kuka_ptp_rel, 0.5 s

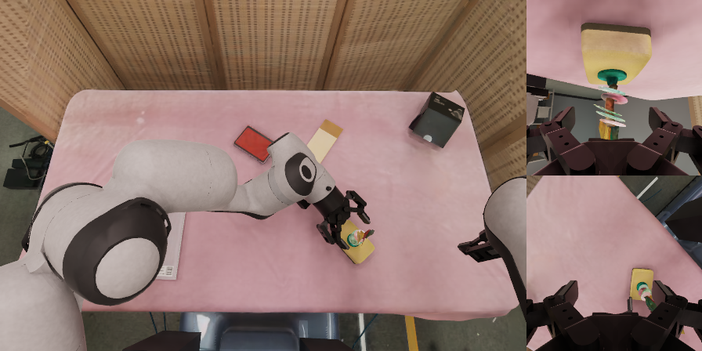R joints -30 -26 3 -144 1 118 60, 354 -436 307, 0 0 -100, -73 69 0, 85. L joints -1 54 -42 -102 -38 129 -97, 379 -274 87, -58 -68 -46, 76 -65 0, 85. Camera 237 -19 870, 35 0 -94, 4 -100 2

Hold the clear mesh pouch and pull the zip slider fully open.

R: PTP_REL {A1 1.23, A2 -2.60, A3 1.38, A4 -1.97, A5 1.50, A6 -0.37, A7 1.20}
L: PTP_REL {A1 4.41, A2 -2.31, A3 0.57, A4 0.96, A5 2.37, A6 -6.07, A7 -0.82}
L: GRIP(84.9)
